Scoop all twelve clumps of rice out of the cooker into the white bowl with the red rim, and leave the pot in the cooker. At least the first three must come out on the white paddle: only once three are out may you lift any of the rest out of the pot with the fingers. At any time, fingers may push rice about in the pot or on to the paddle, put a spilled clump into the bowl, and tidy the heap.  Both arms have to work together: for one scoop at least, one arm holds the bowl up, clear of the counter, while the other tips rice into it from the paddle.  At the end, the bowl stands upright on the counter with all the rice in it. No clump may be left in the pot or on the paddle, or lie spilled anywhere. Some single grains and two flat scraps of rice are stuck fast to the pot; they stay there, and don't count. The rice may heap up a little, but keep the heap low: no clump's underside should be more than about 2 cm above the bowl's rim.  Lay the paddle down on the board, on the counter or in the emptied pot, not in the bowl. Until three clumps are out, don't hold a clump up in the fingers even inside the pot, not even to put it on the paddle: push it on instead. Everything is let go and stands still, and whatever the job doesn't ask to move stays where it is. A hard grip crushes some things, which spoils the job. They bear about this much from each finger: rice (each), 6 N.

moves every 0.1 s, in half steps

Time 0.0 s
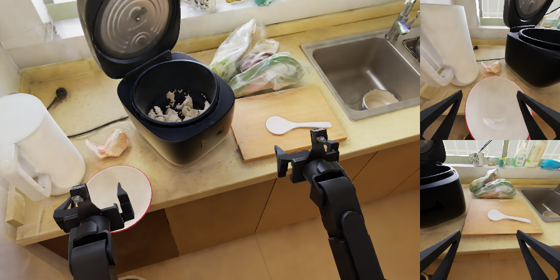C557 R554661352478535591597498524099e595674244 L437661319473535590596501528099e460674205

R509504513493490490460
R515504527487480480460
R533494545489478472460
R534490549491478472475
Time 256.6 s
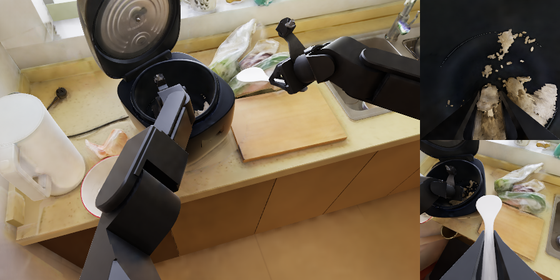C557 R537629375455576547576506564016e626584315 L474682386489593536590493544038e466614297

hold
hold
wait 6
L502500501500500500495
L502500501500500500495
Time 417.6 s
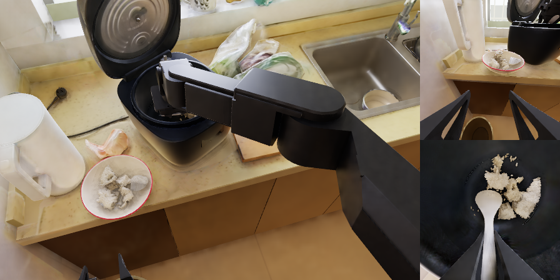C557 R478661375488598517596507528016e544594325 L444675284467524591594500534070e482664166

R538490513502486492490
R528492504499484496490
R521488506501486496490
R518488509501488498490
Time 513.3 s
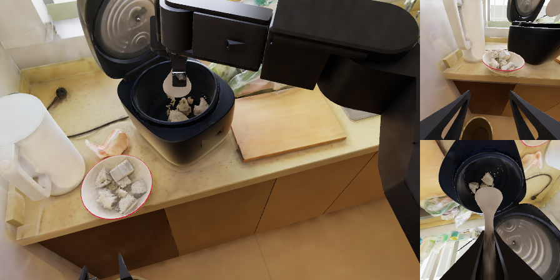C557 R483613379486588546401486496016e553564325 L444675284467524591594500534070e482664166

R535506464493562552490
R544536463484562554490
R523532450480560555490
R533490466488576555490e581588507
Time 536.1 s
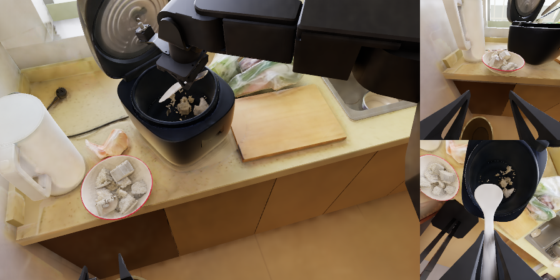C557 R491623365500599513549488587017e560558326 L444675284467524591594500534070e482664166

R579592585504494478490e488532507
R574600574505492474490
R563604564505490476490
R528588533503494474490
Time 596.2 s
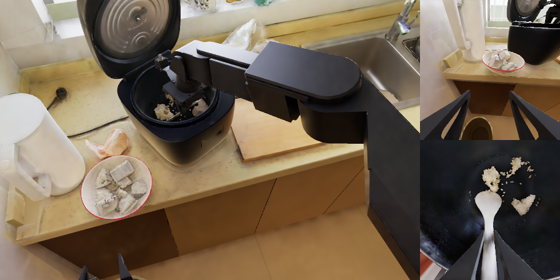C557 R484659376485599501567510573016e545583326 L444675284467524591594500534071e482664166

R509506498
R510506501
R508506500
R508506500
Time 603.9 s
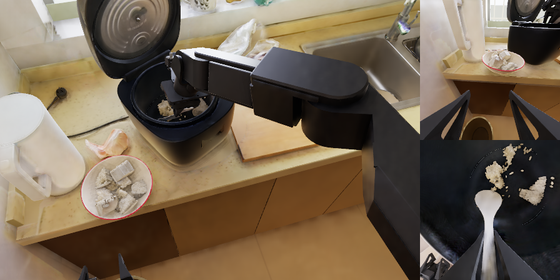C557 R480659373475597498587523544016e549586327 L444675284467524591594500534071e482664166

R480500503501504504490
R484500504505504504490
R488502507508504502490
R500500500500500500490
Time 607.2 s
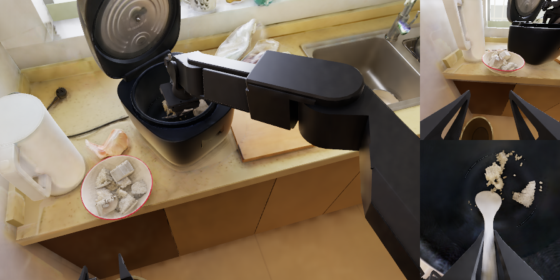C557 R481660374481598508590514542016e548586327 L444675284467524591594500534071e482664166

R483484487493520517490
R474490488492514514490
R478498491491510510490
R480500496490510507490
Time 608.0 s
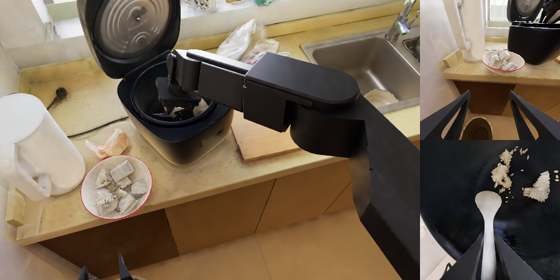C557 R475659374471595503593528524016e546589326 L444675284467524591594500534071e482664166

R485504496497504503490
R487500496
R490496497
R490496497
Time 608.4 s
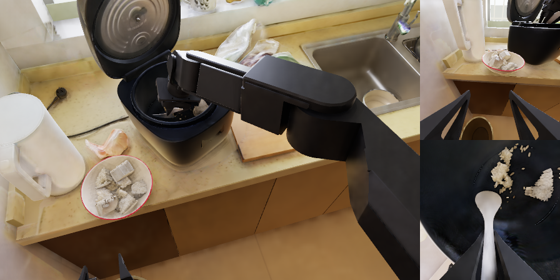C557 R475659374470595503593529522016e546590326 L444675284467524591594500534071e482664166

R491496495
R491496495
R493496496
R495498496
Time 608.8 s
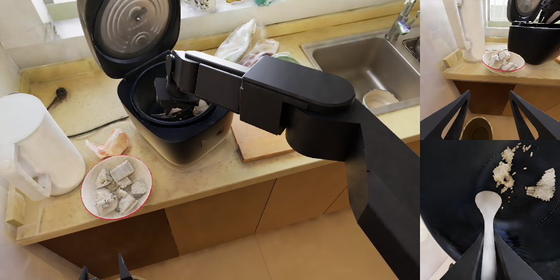C557 R474659373470595503593529523016e545590326 L444675284467524591594500534071e482664166

R496498499
hold
hold
hold
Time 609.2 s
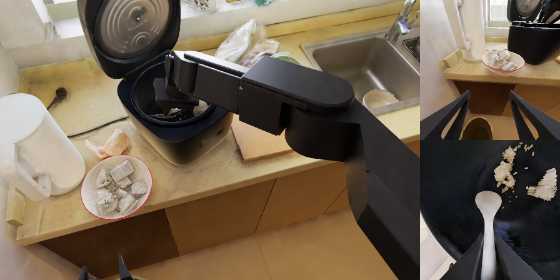C557 R474659373470595503593529523016e545590326 L444675284467524591594500534071e482664166

R499504504504504501490
R499508504508506502490
R498512501506504502490
R500516500504502501490
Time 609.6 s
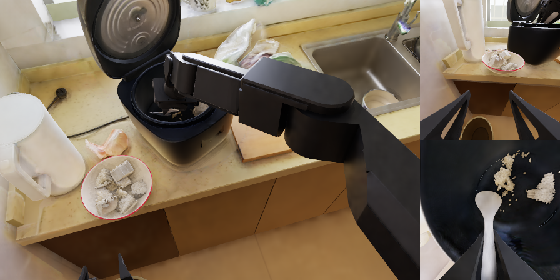C557 R473659374469595508593529521016e545591326 L444675284467524591594500534071e482664166

R508514509504504499490
R508512509
R510510509505504497490
R510512507507506498490
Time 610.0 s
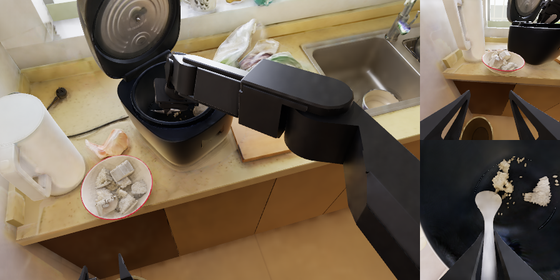C557 R473660377469594513594528520016e545592326 L444675284467524591594500534071e482664166

R509512505505504497490
R510512503503502497490
R513510506504502495490
R513510506504502493490
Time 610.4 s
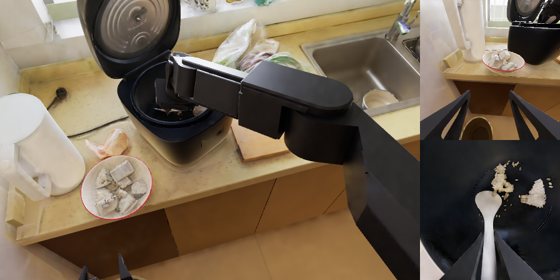C557 R474661378471594517595525519016e545592326 L444675284467524591594500534071e482664166

R515510506506502493490
R513510506507502492490
R512508503505500491490
R511506505504500493490
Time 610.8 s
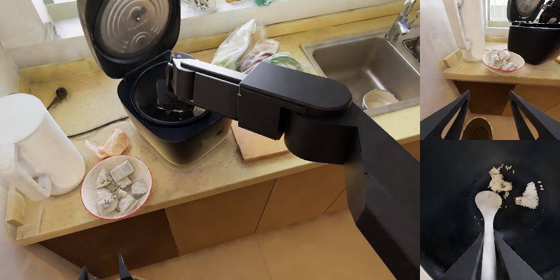C557 R476662379475595520596521518016e545592325 L444675284467524591594500534071e482664166

R510504507504500493490
R512504508503500490490
R510502507502500492490
R512502508
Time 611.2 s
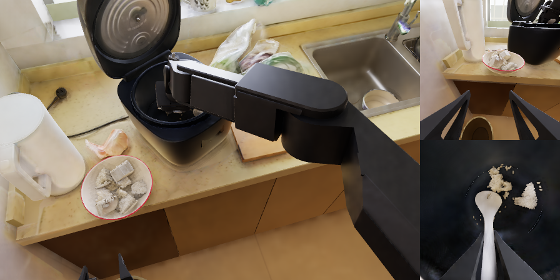C557 R476663379478595521596518520016e543592325 L444675284467524591594500534071e482664166

R512500508
R512500508
R512500508
R512502508
R512502508
R510502507
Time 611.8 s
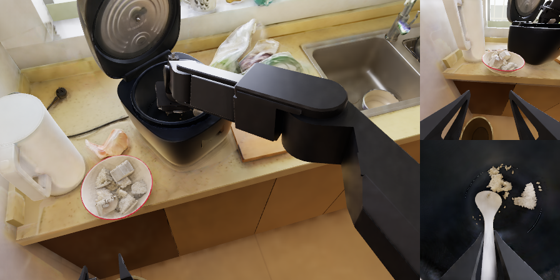C557 R476663379479595521596517520016e543592325 L444675284467524591594500534071e482664166

R509502505
R507500506
R507500506
R500500500500500500490
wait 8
R503496497501498498490
R505494491501494496490
R507492490500492494490
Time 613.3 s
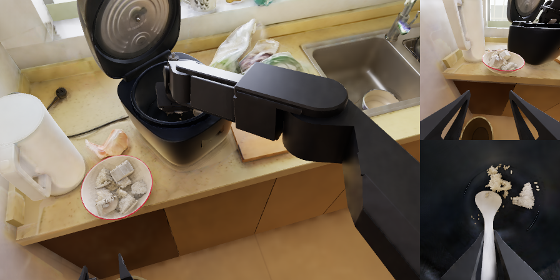C557 R477662378481596521597514521016e543591325 L444675284467524591594500534071e482664166

R510492493498490491490
R509492496496488491490
R508492500496488491490
R507494506500490492490
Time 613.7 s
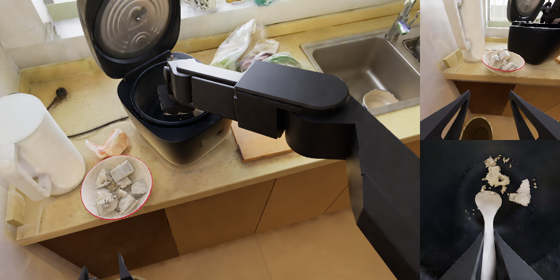C557 R480663377487598517596508528016e543590325 L444675284467524591594500534071e482664166

R504492507504492493490
R495494503504494495490
R492494500
R490494499
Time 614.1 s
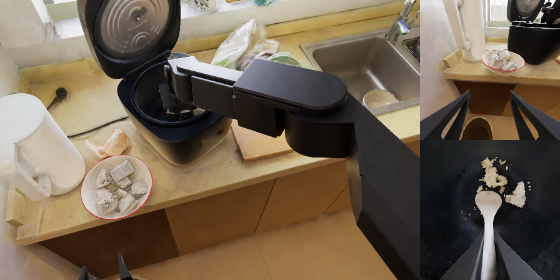C557 R482663378490598517595505530016e542589325 L444675284467524591594500534071e482664166

R490494497
R490494497
R490494497
R490494497
R490494497
R490494497
R492494498
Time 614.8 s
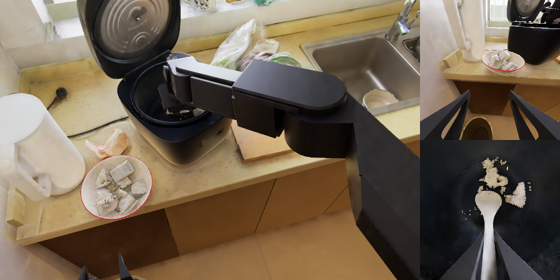C557 R481663378490598518595504531016e542589325 L444675284467524591594500534071e482664166

R494496498
R496496499
R496498499
hold
hold
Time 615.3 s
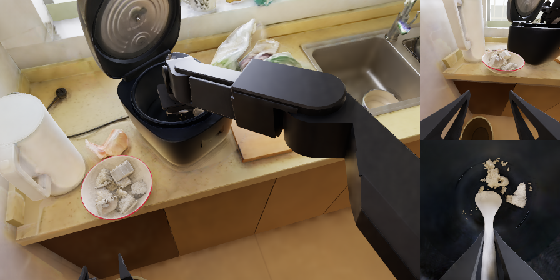C557 R481663378490598518595504531016e541589324 L444675284467524591594500534071e482664166

hold
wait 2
R501504504
R502512509501500502490
R503518511
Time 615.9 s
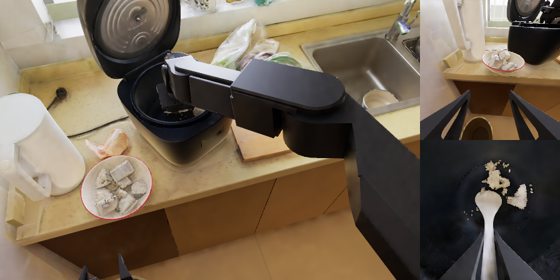C557 R480662378489598518595505532016e541589324 L444675284467524591594500534071e482664166

R504522509504504501490
R509522511506506500490
R500500500500500500490
R500500500500500500490
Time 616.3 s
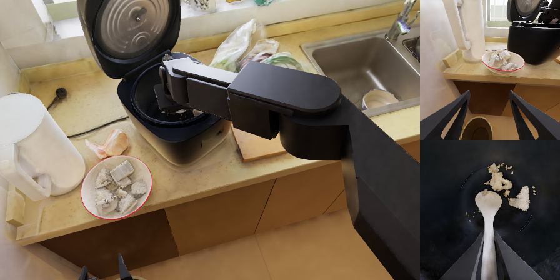C557 R478663378488597520594505532016e540589324 L444675284467524591594500534071e482664166

R503502503
R503502503
R503504503
R509492496503504503490
R514480489505508504490
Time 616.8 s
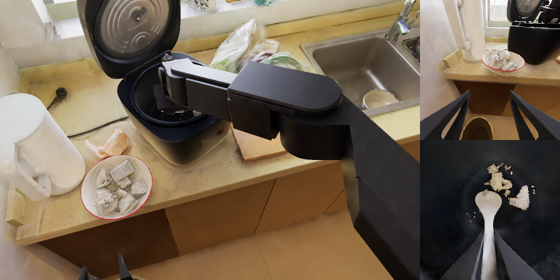C557 R478662378488597522595505530016e541589324 L444675284467524591594500534071e482664166

R517476490513506506490
R518476495519506507490
R511488497517502507490
R507496504513498504490
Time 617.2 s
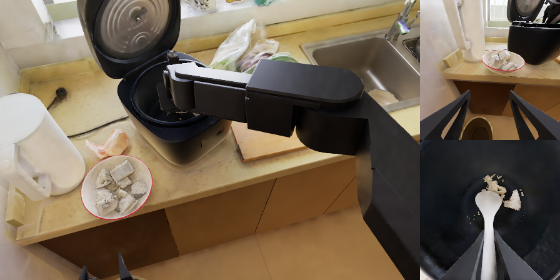C557 R480657379485592536596505526016e548588327 L444675284467524591594500534071e482664166

R511504505506500502490
R512510503
R514512510
R514514517
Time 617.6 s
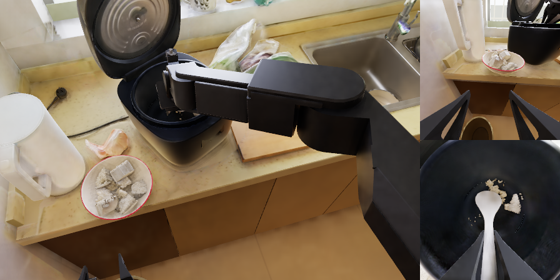C557 R479657380484591538596506527016e549588327 L444675284467524591594500534071e482664166

R515514519501504498490
R512514516
R505514504
R503514497
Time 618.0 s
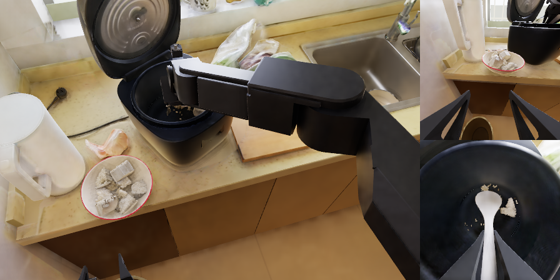C557 R481656383485591539597506525016e549588327 L444675284467524591594500534071e482664166

R500514492
R500514492
R500514492
R498514491
R500514492
R500514494
R500512494
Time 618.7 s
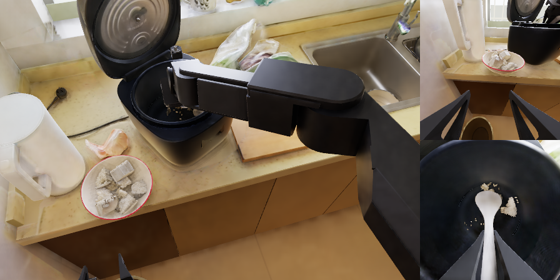C557 R481658383485591538597505526016e549589327 L444675284467524591594500534071e482664166

R499506496
hold
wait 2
R499500502498498499490
R499502502496498499490
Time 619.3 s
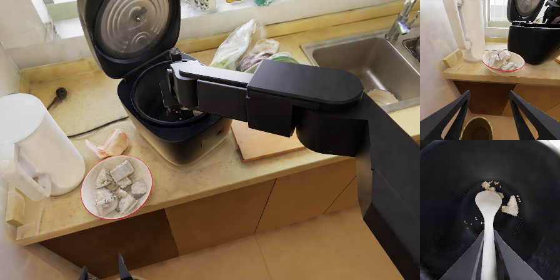C557 R481659382485592537596505527016e548589327 L444675284467524591594500534071e482664166

R502504507
R503504505
R503506503
R504510501
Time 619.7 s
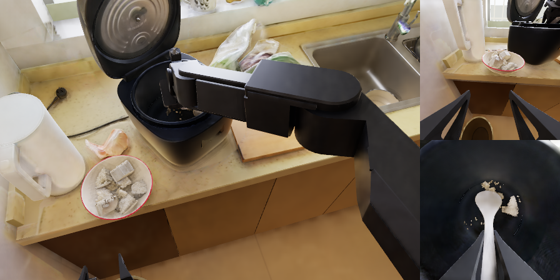C557 R481659383485592537596505527016e548589327 L444675284467524591594500534071e482664166

R504512501
R502512501
R501512502
R502512501
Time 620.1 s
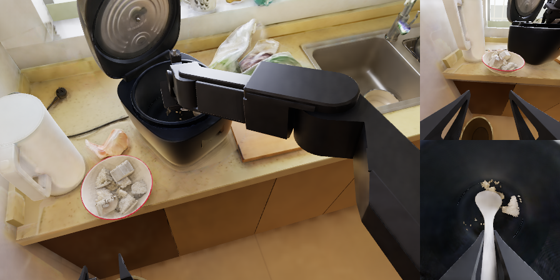C557 R481660383485592537596505527016e547590326 L444675284467524591594500534071e482664166

R504514501
R504514499
R504516499
R504516499
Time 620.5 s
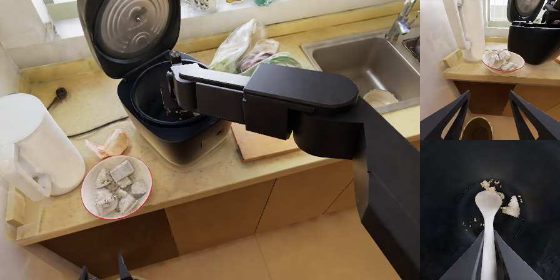C557 R481661383485592537596505527016e547591326 L444675284467524591594500534071e482664166

R500500500500500500490
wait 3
R501500498496500499490
R501498498490498499490
R500496494490500499490
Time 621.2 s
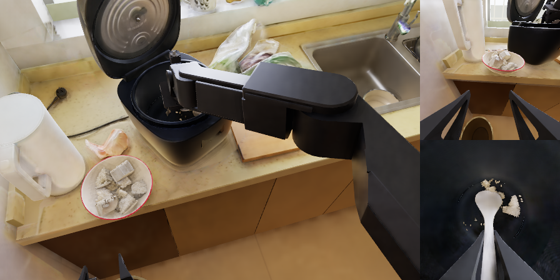C557 R481661383485593535596505528016e547590326 L444675284467524591594500534071e482664166

R502496492
R501496490494500498490
R503490490490498497490
R502490492490498499490
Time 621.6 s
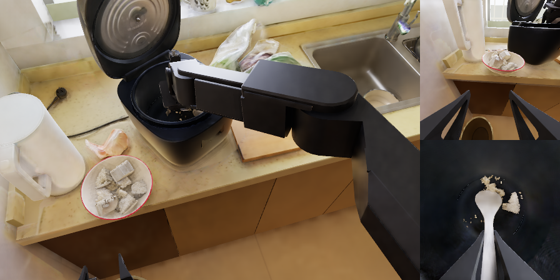C557 R481660381486594531596505527016e546589326 L444675284467524591594500534071e482664166

R502490494490500499490
R502490492494500500490
R502492492496500499490
R503492490
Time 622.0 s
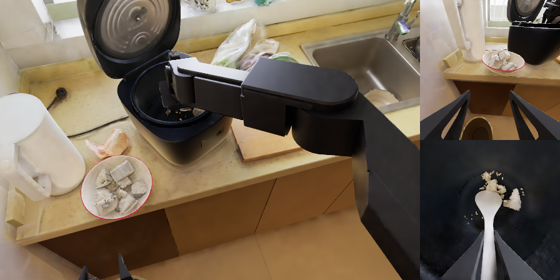C557 R481660379487595527596505527016e546589326 L444675284467524591594500534071e482664166

R504494487
R504494487496498501490
R506494493
R513492504496502499490
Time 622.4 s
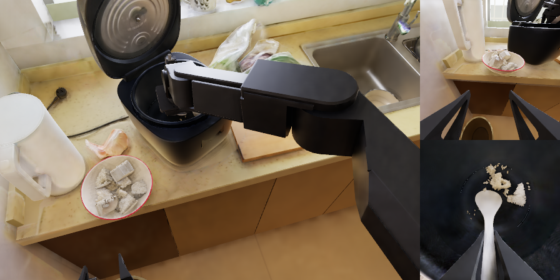C557 R479660376487596525596506529016e546588326 L444675284467524591594500534071e482664166

R513494504
R513492506494502500490
R511490505492500500490
R511488512
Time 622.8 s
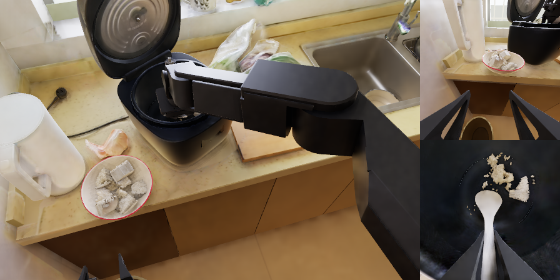C557 R480661373488597519595506530016e546588326 L444675284467524591594500534071e482664166

R510484517
R506484514
R506484514
R505486512
